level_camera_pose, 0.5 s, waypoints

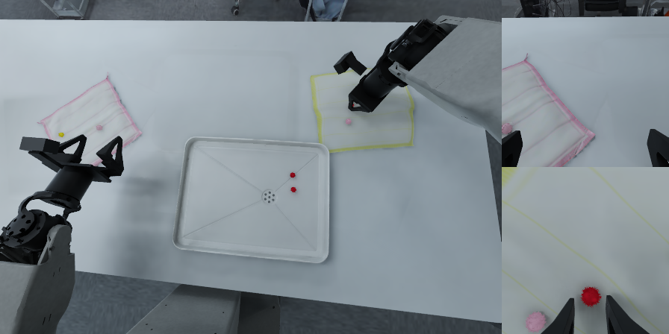R 249 518 275, -8 99 7, 68 0 73, 23. L -382 415 150, 7 37 93, 100 2 -9, 89. Camera 541, -7 98 19, 100 7 0
R562629319492599507568500573023 L405604287507537593600502491089

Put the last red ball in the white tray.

R562631319492599507568500573023 L405603287
